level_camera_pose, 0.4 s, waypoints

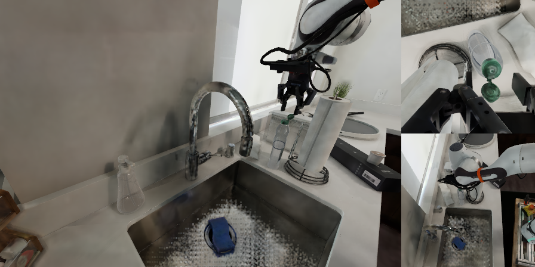R 356 171 612, 0 100 0, -49 0 87, 53. Camera 434, 2 42 91, 100 -5 0
R589543403500600500451500587053

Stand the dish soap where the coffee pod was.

R589555405500600500451500587050
